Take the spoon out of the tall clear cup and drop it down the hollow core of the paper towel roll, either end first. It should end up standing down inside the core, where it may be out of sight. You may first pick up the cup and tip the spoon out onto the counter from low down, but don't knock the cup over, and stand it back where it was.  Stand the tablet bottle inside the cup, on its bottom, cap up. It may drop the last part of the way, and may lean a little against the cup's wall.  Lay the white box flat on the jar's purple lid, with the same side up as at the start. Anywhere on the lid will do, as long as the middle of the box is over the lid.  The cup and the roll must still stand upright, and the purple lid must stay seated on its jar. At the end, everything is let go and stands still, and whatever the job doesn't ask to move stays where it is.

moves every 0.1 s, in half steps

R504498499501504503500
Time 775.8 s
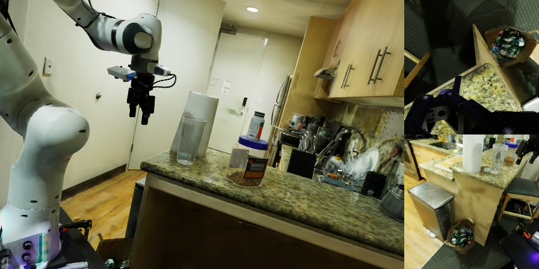C510 R454548490506600508436498576088e393466380

R508496500503510505500
R519490500507522511500
R529486503509534518500
R539480504512544523500
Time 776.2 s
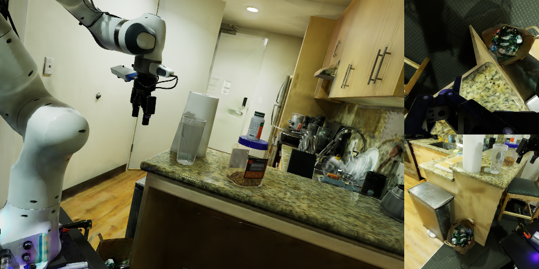C510 R456547489502599511444492582088e393466380

R544476505513548525500
R546474508513550525500
R545474510513550527500
R543474511511550526495
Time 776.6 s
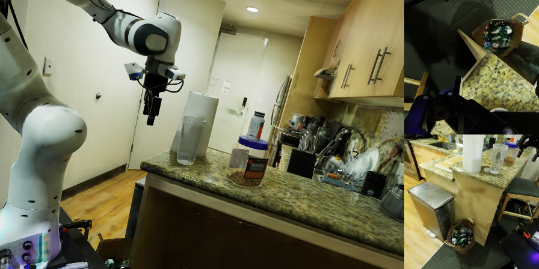C510 R463545489495598519467481592088e394465382

R543474511510550528495
R543474509510550528494
R543474509512550529500
R544472507512550529500
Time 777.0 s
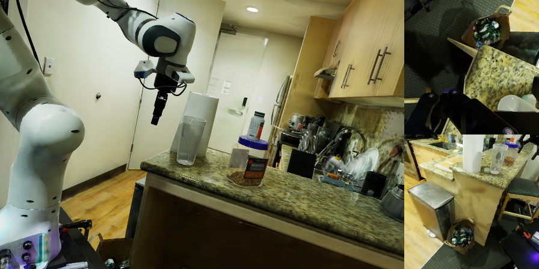C510 R468542490489596526490473596081e395464384

R544472507512550529500
R544472507512550529500
R545472510512550529500
R545472510512548529493
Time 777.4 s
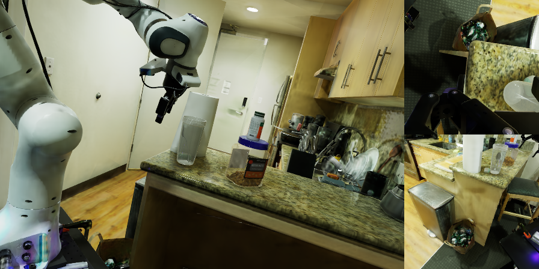C510 R475539490484591537521466592080e396464386

R547472510512550529493
R550472509513550527493
R551474510513550527500
R551474510513550527500
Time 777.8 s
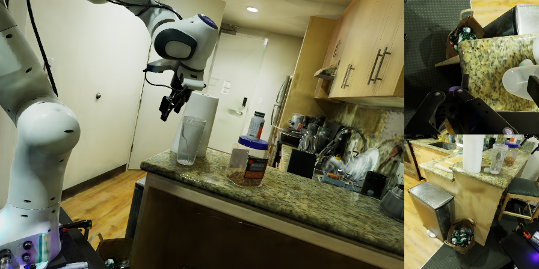C510 R480536490483587546544465583073e397463387

R553474510513550525500
R553474510513552525500
R555472511515552526500
R553474510514552528494
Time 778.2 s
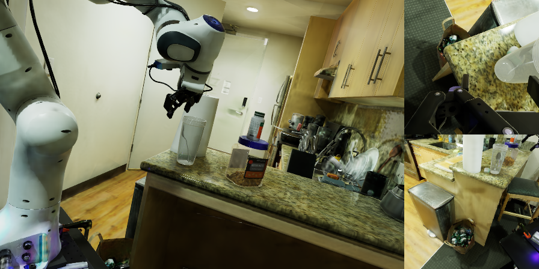C510 R487532491486581557569467564072e397463388

R554474508514552528494
R555476507513552527494
R555478507513552525500
R553478506513552525500
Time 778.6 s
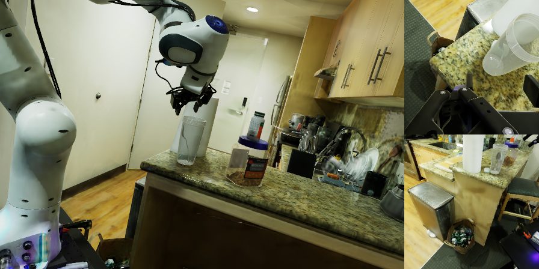C510 R494529491491576565586473543065e397463389

R551478503515552526500
R551480503514552528500
R550482501514552528500
R549482503513550525500
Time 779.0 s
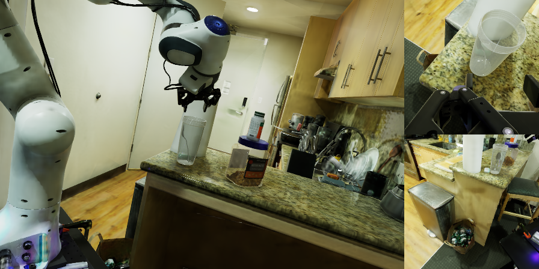C510 R501525491499570571597483518065e396463390

R546484502512546523500
R537488503509538519500
R530490503507532517500
R526492504506528514500
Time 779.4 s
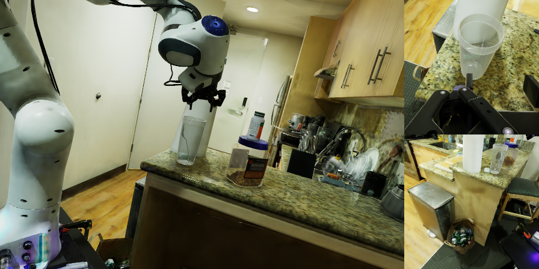C510 R505523491506567574600491500065e396463391

R526492504507528513500
R527492502507526513500
R520496502505520510500
R518496502505518510500
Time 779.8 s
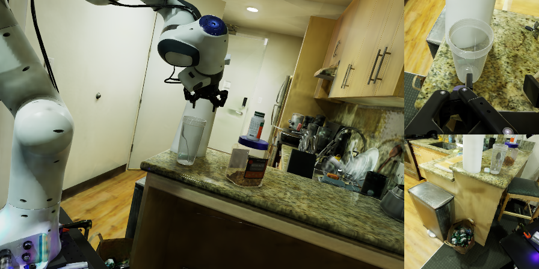C510 R508522492509565575600496491065e395463391

R520496502505520510500
R518496502504516508500
R514498502503512505500
R510500501501508503500
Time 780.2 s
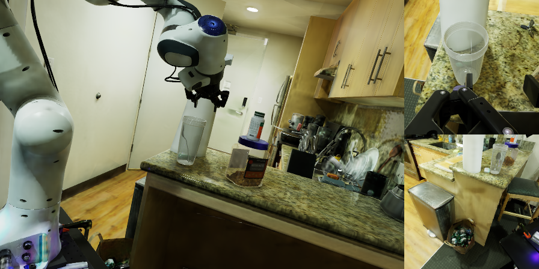C510 R509521492512564576599499486065e395463391

R510500501501506503500
R508500502501506503500
R508500502501506503500
R508500502
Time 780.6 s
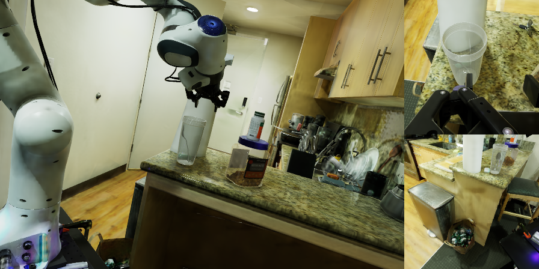C510 R510521492512564576599500484065e395462392

R506502502
hold
hold
hold
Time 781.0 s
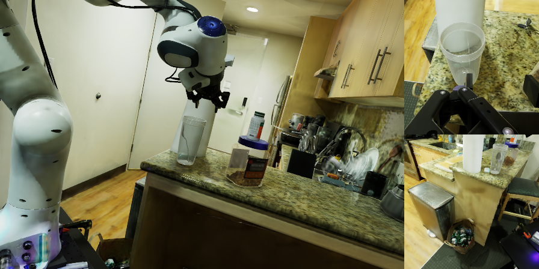C510 R510522492513564576599500483065e395462393

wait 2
R502500515500494500490
R503504530500490500490
R504510560501478498485
R507516584501470498492
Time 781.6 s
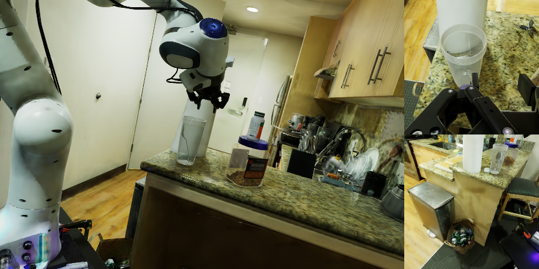C510 R510523495511564576599500486049e398461394

R507520592500464500494
R511522600500462500492
R512522602500460500492
R513520607502458501494
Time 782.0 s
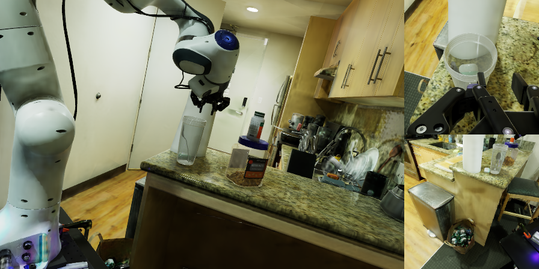C510 R511526507501565576600500499038e409459400

R510514581502466501500
R510516581503468499500
R507518578503468499500
R503516578503468499500
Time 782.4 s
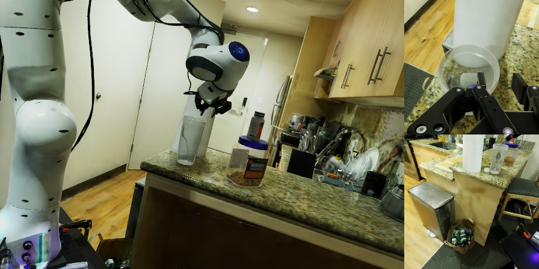C510 R512530520489565575599500514038e422458408

R502510559503474499500
R502516549503480499500
R498518539503484499500
R494520534503486499500
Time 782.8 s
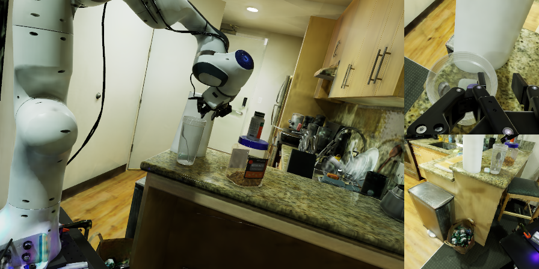C510 R513534526484565574598500520038e428459413

R491516529503486499500
R491514522503488499500
R493512517503490499500
R493512515503492499500
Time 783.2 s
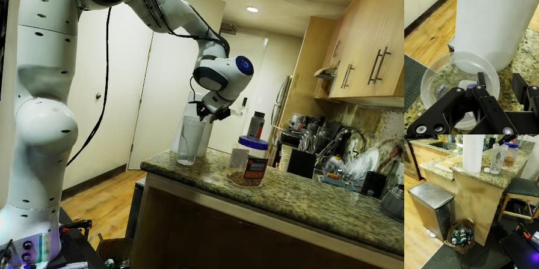C510 R513538529482565574597501523038e431460416

R494512513503494499500
R495508511503494499500
R495506509503494497500
R496506507503494497500
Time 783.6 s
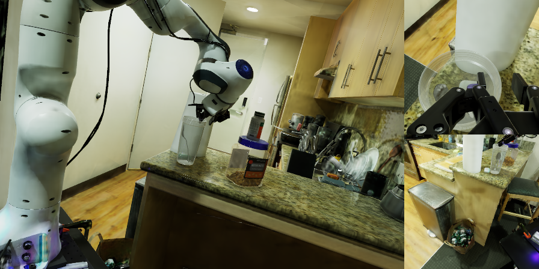C510 R513539530481565574597502524038e432460417

R496504507501494496500
R496502505501494496500
R496500505501494496462
R496498505502494494462
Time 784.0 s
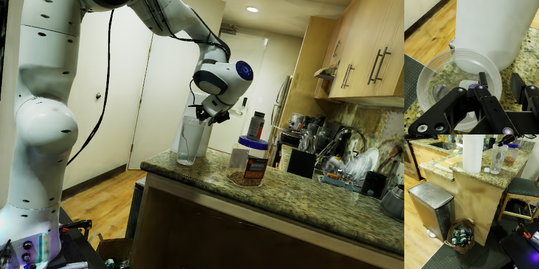C510 R513540530480565574597502524030e432460417

R496496505502494494466
R496496505501496496476
R496496505501496496486
R499496502501498498492
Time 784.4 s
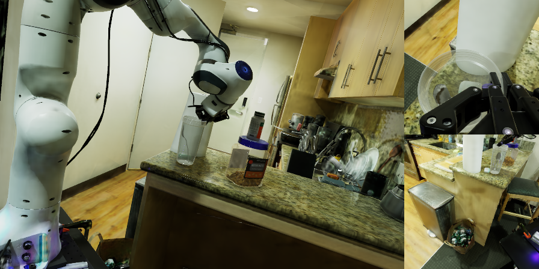C510 R512540531480565574597500526008e432460417

R502498501501500498492
R503498499500500500492
hold
hold
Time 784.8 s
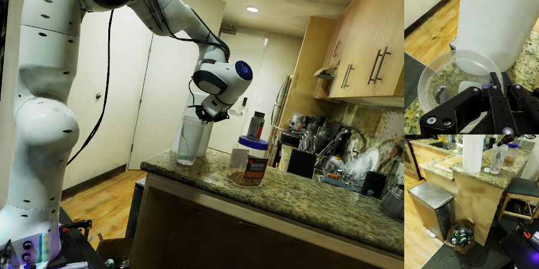C510 R512540530480565574597500526008e432460417

hold
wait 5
R501492498
R502484494
R504470489501498496492
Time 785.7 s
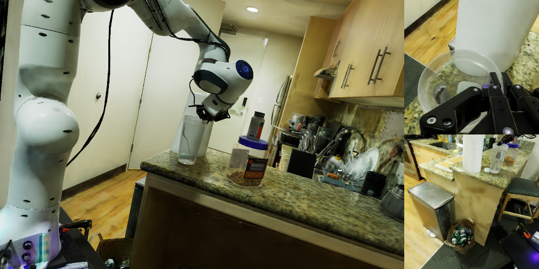C510 R513539531481564574597499526008e432460417

R504460480502496494492
R501460477503486484492
R496462474503478476492
R493470475506472468492
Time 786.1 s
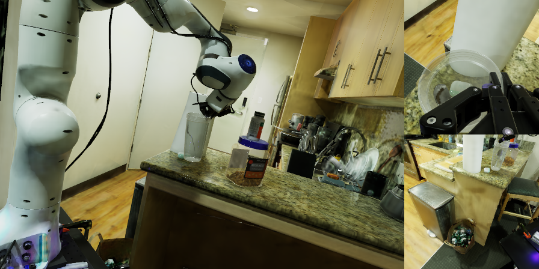C510 R515534530483564575595490531008e431460416

R491478476507470464492
R490486478506468460492
R488490479507466458492
R488494479507466458492
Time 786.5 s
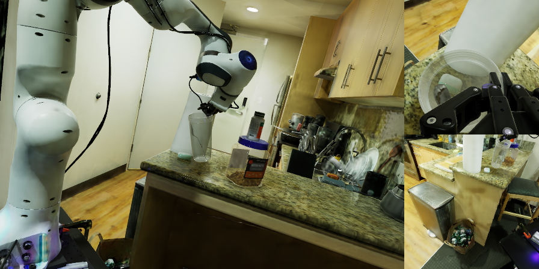C510 R515532529484564575585470544008e430459415

R487496481507468456492
R487502481507468456492
R487504481507470456492
R487508481508470454492
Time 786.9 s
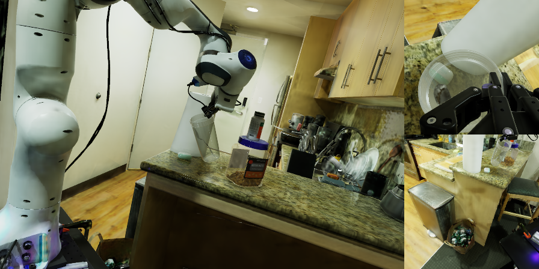C510 R515531529484564576570454554008e430459415

R486510483508470454492
R484514483510470455492
R484514483510472455492
R484518483512472455492
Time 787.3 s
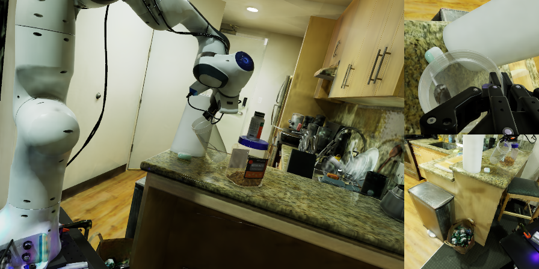C510 R515534528486564576549438561008e429459414

R484518483512472454492
R485522481512472454492
R485524481512472454492
R486526479512472455492
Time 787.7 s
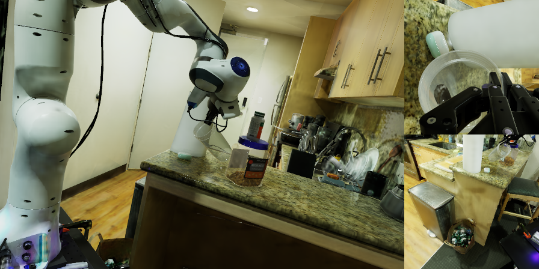C510 R515537527488562577524426563008e429459414

R486528477512472455492
R487530475512472454492
R489532476512472454492
R489534474512472454492
